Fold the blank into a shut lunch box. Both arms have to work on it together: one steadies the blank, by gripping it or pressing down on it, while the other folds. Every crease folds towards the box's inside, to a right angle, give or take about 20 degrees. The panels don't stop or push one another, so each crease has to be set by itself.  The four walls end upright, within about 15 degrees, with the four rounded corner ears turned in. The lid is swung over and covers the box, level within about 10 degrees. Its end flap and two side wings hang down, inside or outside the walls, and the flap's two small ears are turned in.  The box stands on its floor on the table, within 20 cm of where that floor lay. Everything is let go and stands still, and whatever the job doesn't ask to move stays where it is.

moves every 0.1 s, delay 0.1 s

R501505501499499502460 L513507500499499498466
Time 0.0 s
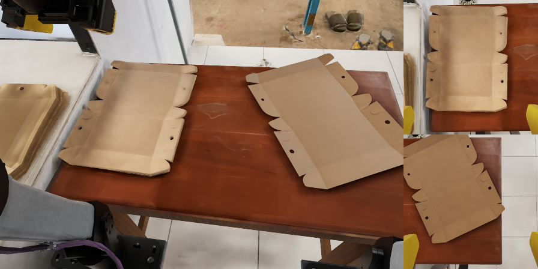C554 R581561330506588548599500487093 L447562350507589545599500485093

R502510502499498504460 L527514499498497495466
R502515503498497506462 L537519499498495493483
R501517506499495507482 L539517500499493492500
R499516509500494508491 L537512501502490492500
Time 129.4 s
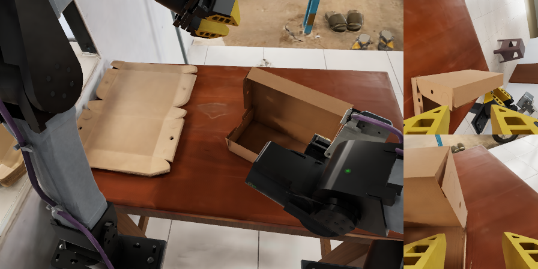C554 R557604314546546576584506445045 L513573360582556489548422459031

R518508486489494496500 L531500492492498506500
R520506488487493497500 L530501493494499506500
R523504490484492499500 L533505492495500506500
R526504489482490500500 L539508488494502507500
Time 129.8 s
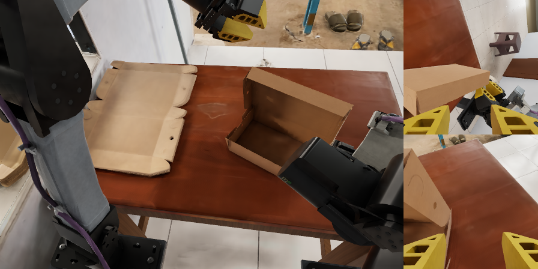C554 R565604310545553572584502446045 L522571353580558484550421464031

R514504493485488500500 L534510492495503506500
R507505497484484500500 L534514492495503506500
R504504502484482503500 L534519490494503508500
R510498505487483507500 L539521485493505509500
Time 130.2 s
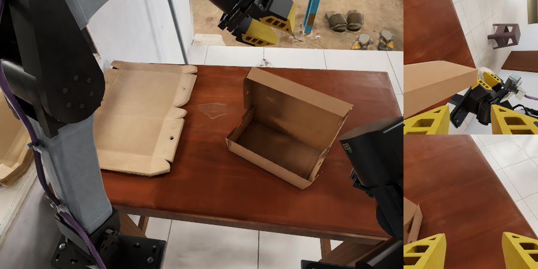C554 R575606305545565561584492447045 L532570347577559477549421464031

R499492510494482507500 L534519489495504508500
R494484520497477507500 L528526490495503507500
R493480526499476507500 L521532492495500508500
R503478526499481507500 L521536494495500507500
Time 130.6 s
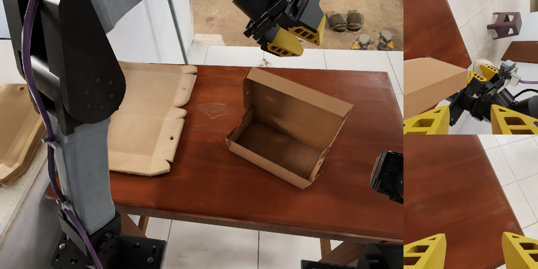C554 R580608303537578551587490453045 L540572342574560470548421463031

R501479527501481506500 L522538495496500507500
R500479529503481505500 L519531499498500506500
R501478528504484504500 L514525505499499505500
R503478527505486502500 L510523507499498505500
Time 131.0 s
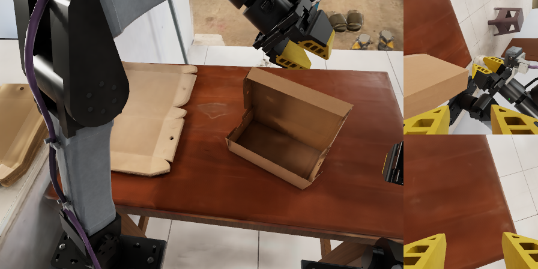C554 R583608305526586544592491462045 L544576338573560467549421464031

R503479526506489502500 L509523507498498505500
R504479524507490501500 L508523507498499505500
R505480523507492501500 L508523506498499505500
R506480522507493501500 L507520505499499505500
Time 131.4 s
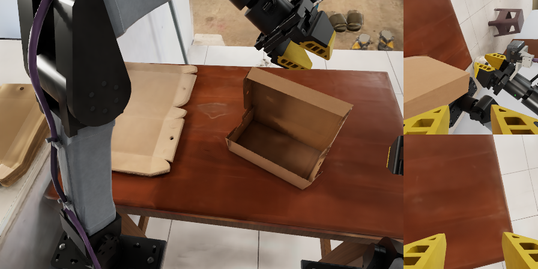C554 R585607308521588542594492468045 L545579340572561467551421465031

R505481521507493501500 L505511503
R503482519508494500500 L502501501
R501482517509495500500 L501497500
R500483516509496500500 L500497500
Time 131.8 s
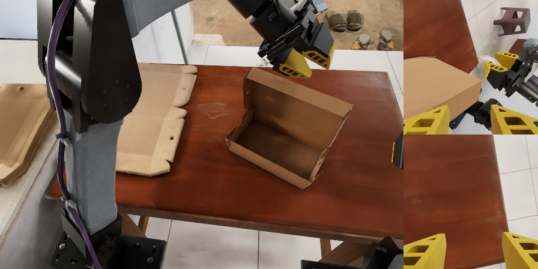C554 R586607309519590539595493471045 L546583340570564467554423466031

R500483515509496500500 L500497500
R500483515509497500500 L500497500
R500483515509497500500 L500497500
R500486513508498500500 L500497500
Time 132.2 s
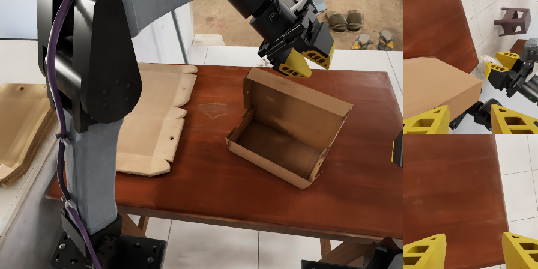C554 R586605310518589542596494472045 L546583340570564467554423466031

R501491510506498499500 L500497500
R501495506504499499500 L500497500
R501497503 L500497500
R501498502 L500497500
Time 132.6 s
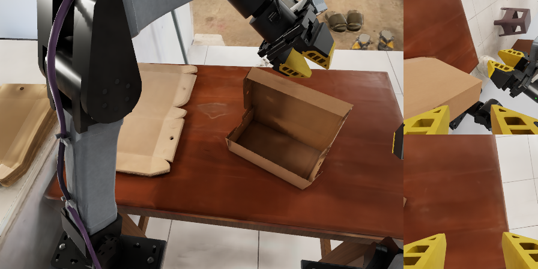C554 R586603313517587547596495474045 L546583340570564467554423466031

L500497500
L500497500
hold
hold
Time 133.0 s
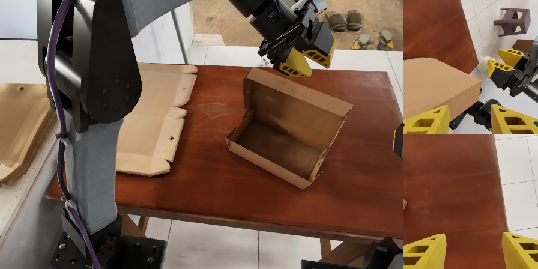C554 R586602313517586547596495474045 L546582340570563468554423466031

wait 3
L500506498500501499500
L500512497500502499500
L501515497
L500518496
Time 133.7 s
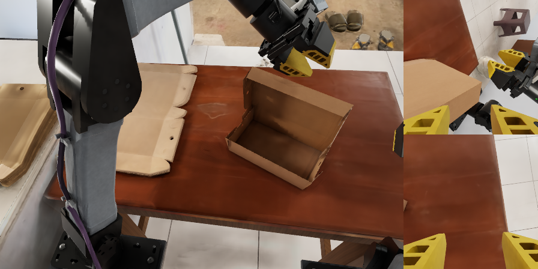C554 R586602313517586548596495474045 L546584341570563468554423465031

L500516496
L500515496
L500514496
L500513497
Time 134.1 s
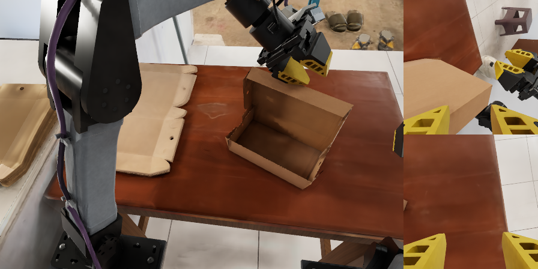C554 R586602313517586548596495474045 L547587341571563468553423465031

L498517495
L497520494
L495520491497501502500
L493519489496501503500
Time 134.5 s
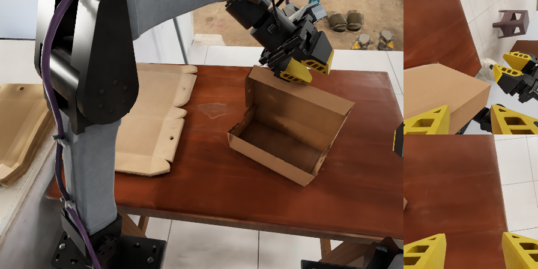C554 R586602313517586548596495474045 L547588341572562469551422463031

L491516487497501504500
L491510487498501503500
L491505486
L492502488
